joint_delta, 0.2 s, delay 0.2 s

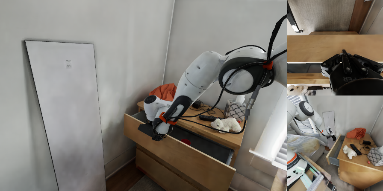R joints 22 58 -18 -92 -18 148 106, 679 -1 -74, 9 -40 -91, 98 18 1, 1. Camera 160 602 504, 71 -61 -35, -63 -78 7

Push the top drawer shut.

R440516492517495521442499
